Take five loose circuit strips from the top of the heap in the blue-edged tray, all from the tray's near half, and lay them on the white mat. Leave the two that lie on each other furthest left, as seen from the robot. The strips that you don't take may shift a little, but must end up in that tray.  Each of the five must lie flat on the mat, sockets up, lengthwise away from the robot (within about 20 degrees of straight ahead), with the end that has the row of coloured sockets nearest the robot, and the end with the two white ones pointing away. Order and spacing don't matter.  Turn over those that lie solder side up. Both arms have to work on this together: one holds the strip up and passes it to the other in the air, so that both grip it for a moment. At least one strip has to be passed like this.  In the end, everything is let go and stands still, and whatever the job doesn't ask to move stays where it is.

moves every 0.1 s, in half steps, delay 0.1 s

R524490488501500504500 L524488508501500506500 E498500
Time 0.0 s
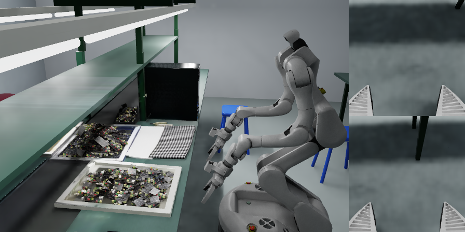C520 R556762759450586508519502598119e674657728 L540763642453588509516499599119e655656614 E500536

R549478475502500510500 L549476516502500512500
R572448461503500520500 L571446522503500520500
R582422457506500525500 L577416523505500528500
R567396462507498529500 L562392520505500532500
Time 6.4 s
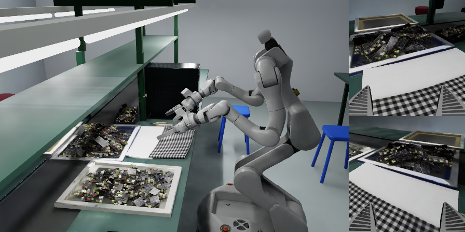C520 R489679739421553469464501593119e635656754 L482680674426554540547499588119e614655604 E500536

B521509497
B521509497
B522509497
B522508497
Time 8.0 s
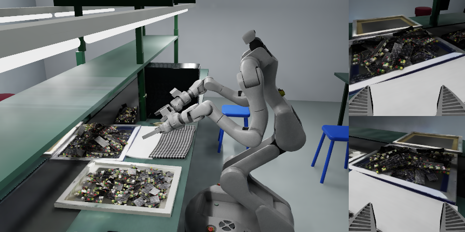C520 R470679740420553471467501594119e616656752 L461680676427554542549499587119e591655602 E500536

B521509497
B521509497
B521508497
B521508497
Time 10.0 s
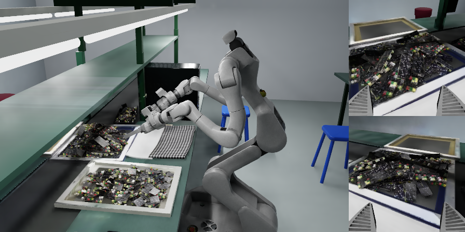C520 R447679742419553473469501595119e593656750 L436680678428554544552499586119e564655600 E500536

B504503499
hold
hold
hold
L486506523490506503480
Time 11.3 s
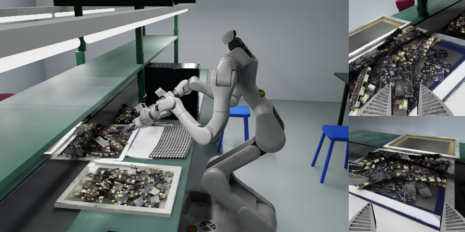C520 R446679742419553474470501595119e592656749 L424686699432559543565522572046e534653604 E500536

L495496497
L496496499
L498496499
hold
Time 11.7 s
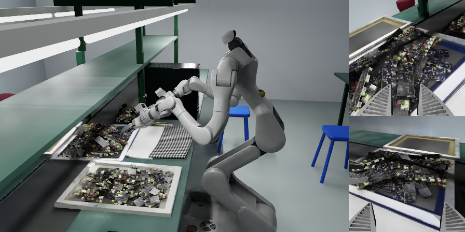C520 R446679742419553474470501595119e592656749 L424685698431559543565523572046e534653604 E500536

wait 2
L489512505
L480526510
L474536518
L471538523
L474528520
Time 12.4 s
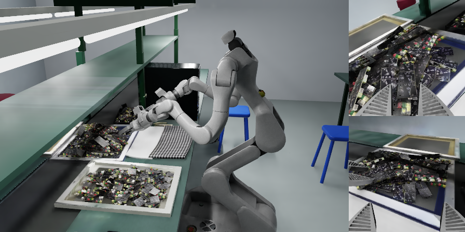C520 R446679742419553474470501595119e592656749 L419691700431559542565524572046e533652606 E500536

L481518516
L487512514
L488512516
L493506512502500499495
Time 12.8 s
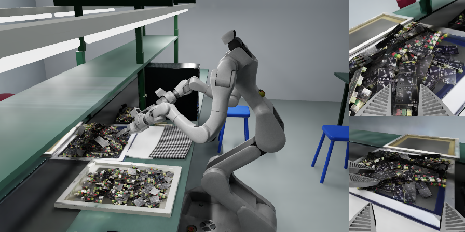C520 R446679742419553474470501595119e592656749 L415695702431559542565524573046e531652608 E500536

L500500508502500499495
L504500505502500499494
L503502503502502499494
L504502505501502498494
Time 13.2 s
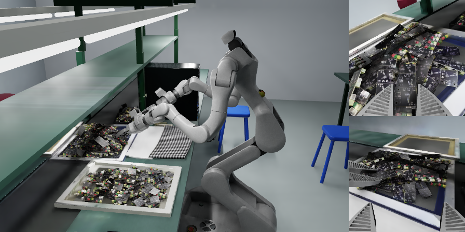C520 R446679742419553474470501595119e592656749 L414695703430558542564524573040e530652609 E500536

L503504503499500498494
L502504501499500498495
L502502501500500500507
hold
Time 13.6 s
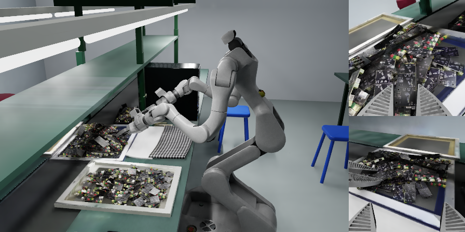C520 R446679742419553474470501595119e592656749 L414695703431558543565523573039e530652609 E500536

hold
hold
hold
R516492491512494513500 L501480502
R535486484523488525500 L501460504
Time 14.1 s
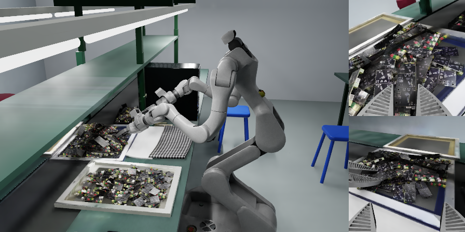C520 R446678742418551474469499595119e595655749 L415695703431558543565523573039e530652609 E500536

R553494475528484527491 L512434505505506495500
R555498474528484527491 L522420506509510489500
R556496476528484527491 L540434495517520479500
R554496479529484529495 L559458494525528470500
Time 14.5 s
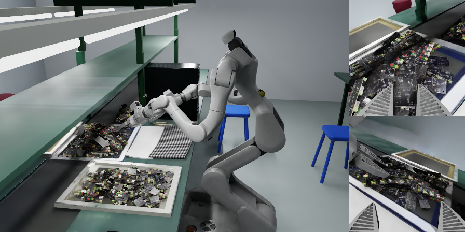C520 R453674738412540474463477590109e612652750 L417685704435560547568518571039e527651608 E500536

R556498478529484529492 L562472485528534467500
R558498476529484529495 L569476487530538467500
R557494474531484531492 L566476482528538467500
R559492473532482533494 L566476484526538468500
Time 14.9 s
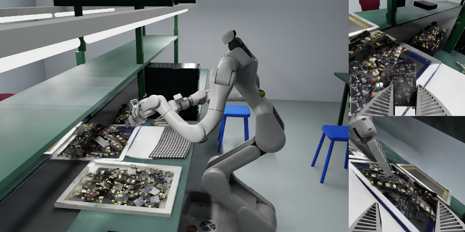C520 R463671733408525471461450578100e627645750 L431678704465559572584486553039e524645594 E500536

R565488472535480536490 L566472482524538466500
R567488471537480537494 L566470482524538466500
R566488469535478538491 L567468481519534466500
R566486469535478538494 L571468480515532465500e448436477
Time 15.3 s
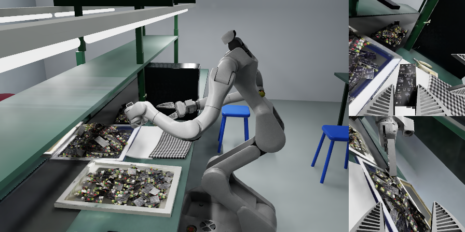C520 R476667727408507461472420553085e634640753 L450673702507547588586452519039e516634585 E500536

R564486470535478538490 L584462481508526462500e454436477
R562484470535480538494 L586458472501522460500
R559484473535480538491 L603458475497516453500
R560482475534480538494 L608456478495510452500
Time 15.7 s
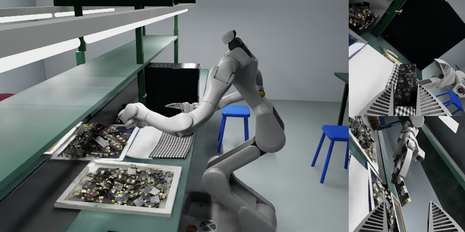C520 R488664720415494447491404526073e634638755 L470666699535535587570428500039e509624581 E500536

R560482475534480538490 L605462481496508455500e510484476
R557478474535480538494 L593470483498506461500e514486475
R554480477535482536491 L562486483496504472500
R553480475532482535495 L548488487500504479500
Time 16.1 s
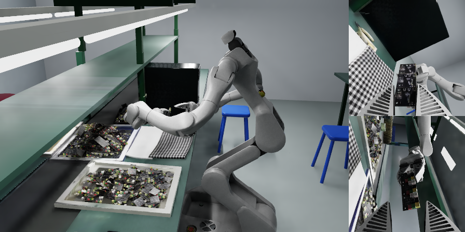C520 R500661715427487433517401501060e634637758 L489659696549524584546411499038e510622578 E500536

R532488487518490520500 L528492494503504489500
R510494497504498507500 L512500497e496490495
hold
L493498498
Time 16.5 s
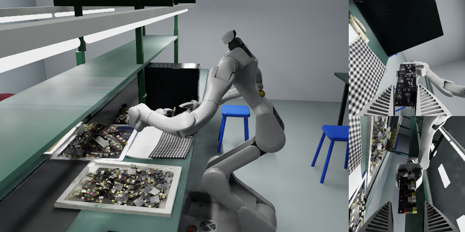C520 R505659713433486427529405492055e634635761 L495658695552519583539408497038e511621577 E500536

L496496499
L498496501
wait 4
R483496482502496499500
R465492464504494499500
R458484460504494501500
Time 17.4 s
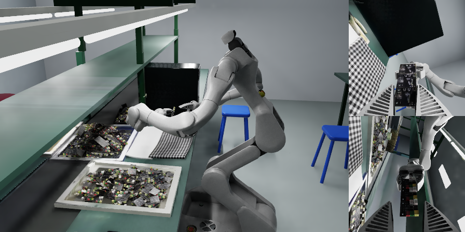C520 R505660711433487427528404492055e634636761 L494658694552519583539408497038e510621577 E500536

R460484461
R467486470
R473486478
R485488490501498502495
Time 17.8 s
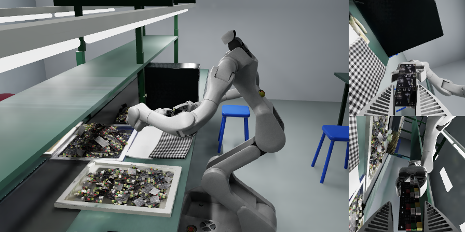C520 R498659704435488425528404490055e629639761 L494658694552519583539408497038e510621577 E500536

R491490496501500502495
R496494499500500500494
R498496499500500500494
R498496499500500500494
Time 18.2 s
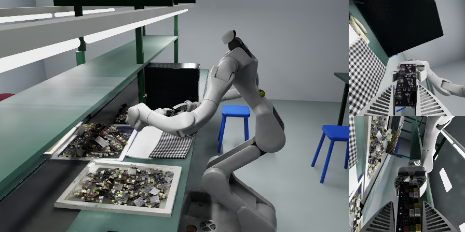C520 R496658702435488425529405490048e628640761 L494658694552519583539408497038e510621577 E500536

R498498499500500500494
R498498501500500500494
R498498501500500500494
R498498501500500500494
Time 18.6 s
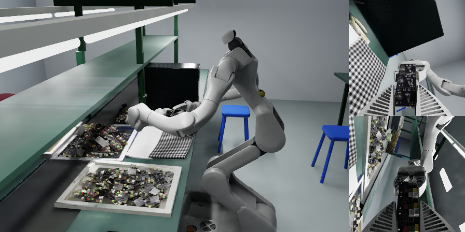C520 R496658702435488425528405490040e628640761 L494658694552520583539408497038e510621577 E500536

R500498500500500500495
R500498500500500500495
R500500500500500500507
hold
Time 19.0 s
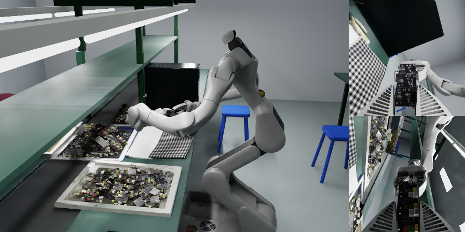C520 R496658702435488425528405490039e628640761 L494658694552520583540408497038e510621577 E500536

hold
hold
L500500500500500500514
L500500500500500500514
L500500500500500500509
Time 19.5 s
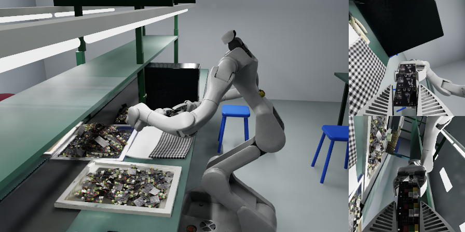C520 R496658702435488425528405490039e628640761 L494658694552520583539408497047e510621577 E500536

hold
hold
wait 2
R507500510 L499500498
R516502519 L497500497
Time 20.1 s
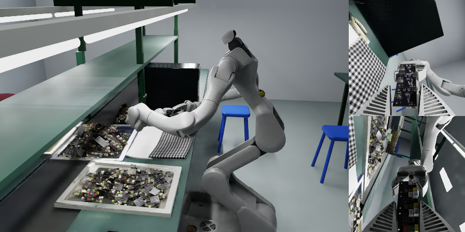C520 R496657702435488425529405490039e628640761 L494658694552519583539408497051e510620576 E500536

R517514533494504493500 L481498478499498502500
R516522541486510487500 L465498462496496507500e491448474
R497528540473520476500 L437522468487486527500e504448463
R479532535464526468500 L410542481480476547500
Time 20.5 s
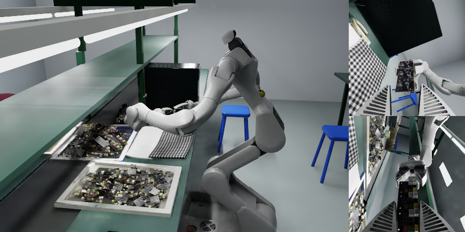C520 R498659709431486429523403496039e630638760 L489657691549523584544410499051e510616574 E500536

R469540531461524463500 L417548494479476552500
R467540530458518462500 L432552500478478548500
R467542530458514462500 L435552506480478547500e538498473
R465538531460510461500 L436550508480478549500e538496473
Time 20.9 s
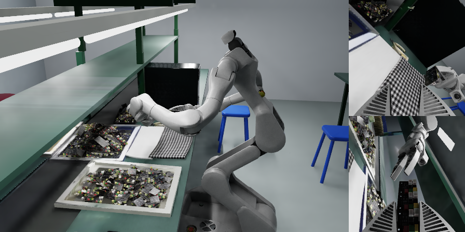C520 R491665716417488445499403523039e633640754 L471665689520549585571433521051e517615568 E500536

R462536529464510460500 L425550500479476552500
R464534527466510462500 L431550505480476549500
R464536529468514459500 L431550507480476549500
R464538529469518457500 L432546509480476549500e526534505
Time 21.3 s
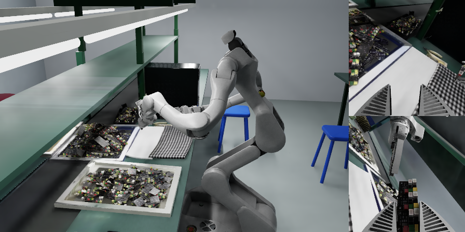C520 R484670722412497453479414547039e632641753 L456673690489561578584463540051e524617565 E500536

R470540525469522457500 L432544509480476549500e520538513
R472538525470526459500 L427540508481476551500
R475534523471528462500 L428536510482478549496
R477530523474530466500 L428534510484478548500
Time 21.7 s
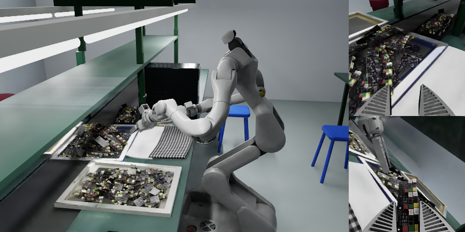C520 R475677729407516468465438570039e636640749 L439684690449561561580507559051e528626569 E500536

R479528520477530469500 L429528507486478546500
R480526518475530472500 L435524506487480541500
R476520519476532473500 L461510502494488522500
R475516522477532475500 L484498500500496506500
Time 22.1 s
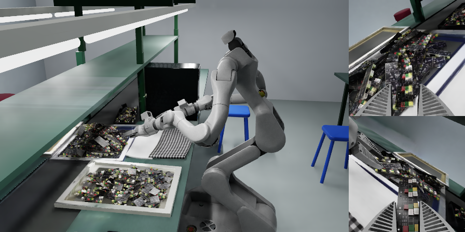C520 R471683733407533484470459586039e635643739 L427691692426548547566535567047e528635577 E500536

R475514522477532477500 L493496498
R476514519477530477500 L495496497
R473512522477532477500 L495498497
R471510523475534478500 L495498497
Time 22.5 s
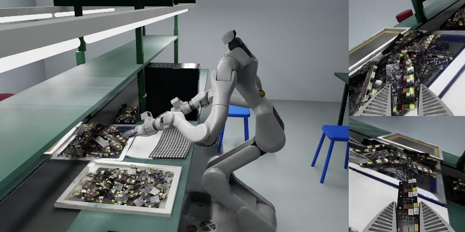C520 R466688737412548497485477596039e625649728 L426690692425547547565536567047e527636578 E500536

R469516523473534478500 L497498497
R468526526471536477500
R473546516477524484500
R480558502483514490500
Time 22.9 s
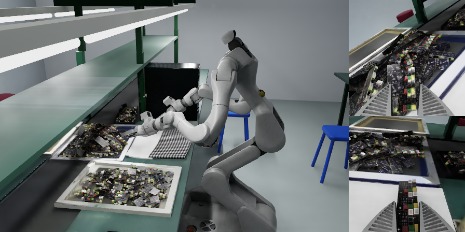C520 R461693743422562507506496600039e606655717 L425690692425547547564536567047e527636578 E500536

R493554504492506494500
R496536499
R498518501
R502510499
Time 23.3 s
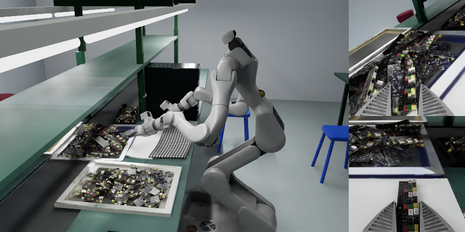C520 R459701743424565507509501600039e601655714 L425690692425547546564536567047e527636578 E500536

R504506501
R504506499
R504506499
R504506499
R504506499
R504504499
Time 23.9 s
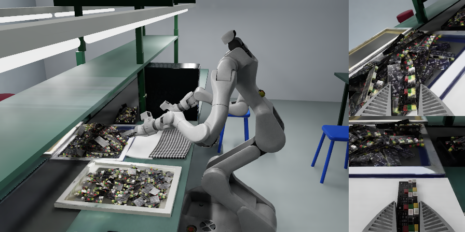C520 R459702743424565507509501600039e601655714 L425690692425547546564536567047e527636578 E500536

hold
hold
hold
hold
R501498502501500502515 L491508505
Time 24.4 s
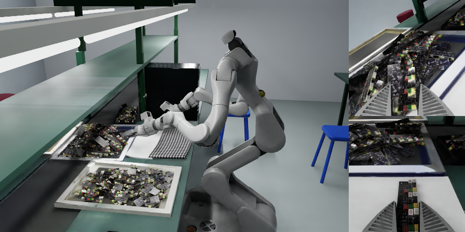C520 R459703743424565507509501600039e601655714 L425690692425547546564536567047e527636578 E500536

R501498502501500502515 L484516511500504500500
R500478500500500500510 L477520521502506501500
R500454500 L470520525503506503500
R500434506 L472518525
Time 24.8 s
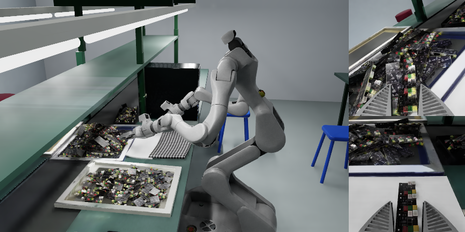C520 R460701743425565507510501599053e601655714 L422694693425547548565537566047e525636580 E500536

R503432512501496504500 L475510522
R507440519501494504500 L483506519
R513450523501494504500 L488504516
R518454528501492504500 L490502515
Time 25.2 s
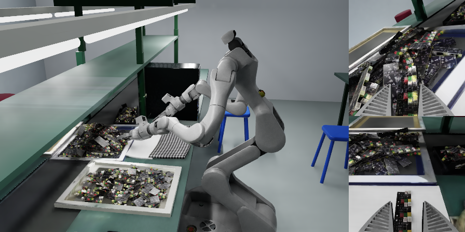C520 R462690746424564505508501600053e600656719 L417697695425546548565537566047e523637583 E500536

R524458533501492504500 L492502515
R526466532501492504500e519500532 L492502517
R525474524501492504500 L492502517
R514486513 L495502512502504499495
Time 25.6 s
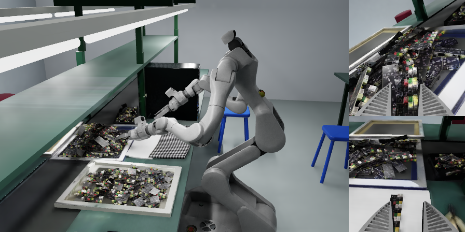C520 R466682752422562502503501600053e601657725 L415698697425546548565537566047e521638585 E500536

R504496501 L500502508500504500495
R501498496 L501502504500502500494
R499498496 L501502504500500500494
R499498496 L501500504500500500494
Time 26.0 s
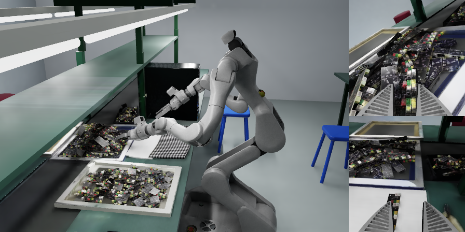C520 R468681754421562501502501600053e603657727 L415698698426546549566537565039e521638585 E500536

R499498496 L501500504500500500494
L501500502500500500495
L501500502500500500495
L500500500500500500507
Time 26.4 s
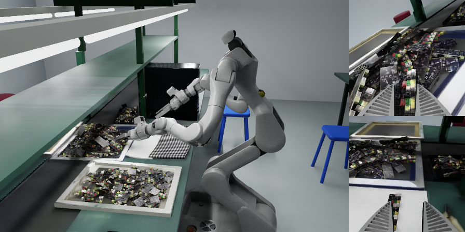C520 R468681754421562501502501600053e603657727 L415698698426546549566537565036e521638586 E500536

hold
hold
hold
L500500500500500500514
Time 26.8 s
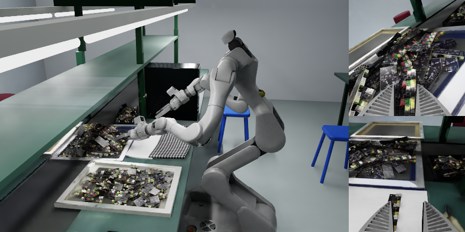C520 R468681754421562501501501600053e603657727 L415698698426546549566537565036e521638586 E500536

L500500500500500500509
hold
hold
hold
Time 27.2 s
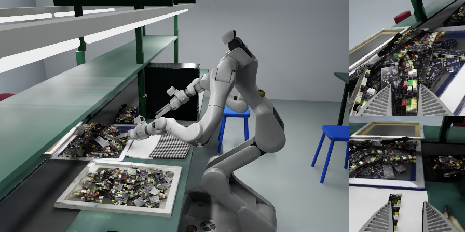C520 R468681754421562501501501600053e603657727 L414698698426545549566538565045e521638586 E500536

hold
L501504502505502495500
L500504500509502487500
L499504498506502492495
L499502498501500498495
L499502498500500500494
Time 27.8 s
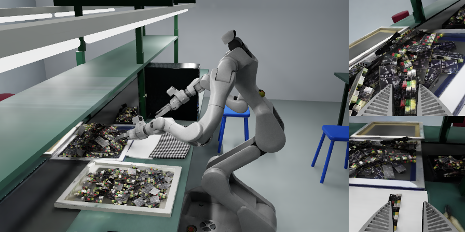C520 R468681754421562501501501600053e603657727 L414698698428547552568532566041e521637585 E500536

L499502498500500500494
L499502498500500500494
L499502498500500500494
L499502498500500500495
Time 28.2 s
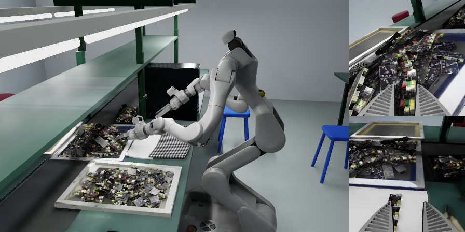C520 R468681754421562501501501600053e603657727 L414698698429547552568532566036e521637585 E500536

L499502498500500500495
L499502498500500500507
hold
hold
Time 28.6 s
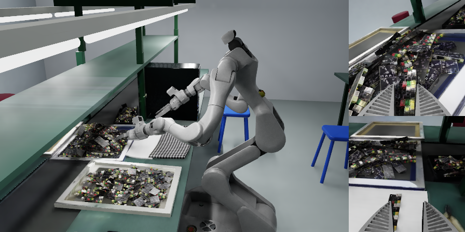C520 R468681754421562501501501600053e603657727 L414698698429547552568531566036e521637585 E500536

hold
L502490499
L504476499
L518462497503490495500
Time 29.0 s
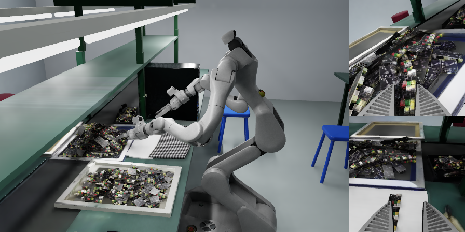C520 R468681754421562501501501600053e603657727 L415698698429547552569531566036e521637584 E500536

L530458496504482493500
L564478499511468487500
L585494493517454481500
L605508498520448474500
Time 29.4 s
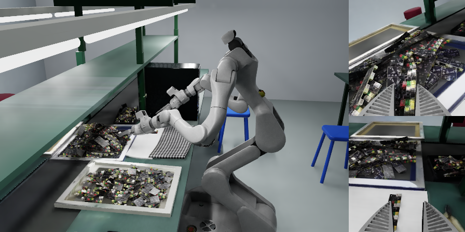C520 R468681754421562501501501600053e603657727 L422691695423549541557524579036e528643589 E500536

L605508498520446474500
L598508500520452476500
L589508500519454478500e632536623
L568528500514464484500e615518601
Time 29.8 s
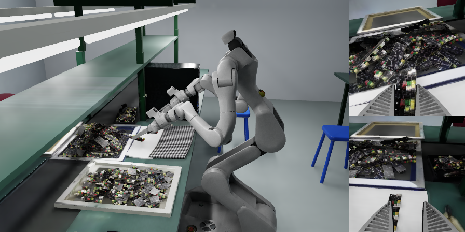C520 R468681754421562501501501600053e603657727 L441693693421558518527507596036e549656607 E500536

L557552505513474486500
L527548499506486492500
L507534496501494498500e535498521
L496514495e526498518
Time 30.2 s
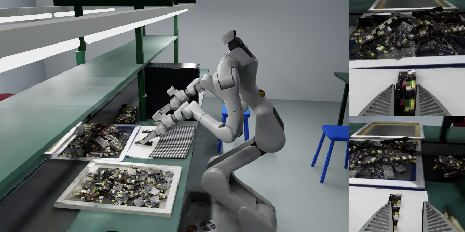C520 R468681754421562501501501600053e603657727 L450701693424564511513499599036e564658618 E500536

L502504501
L498496499
L495494497
L495494497
L495494497
L495496497
L498496499
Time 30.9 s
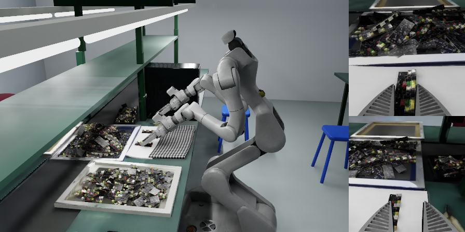C520 R468681754421562501501501600053e603657727 L450703693424564510513499599036e567658621 E500536

hold
hold
hold
hold
L500500500500500500515
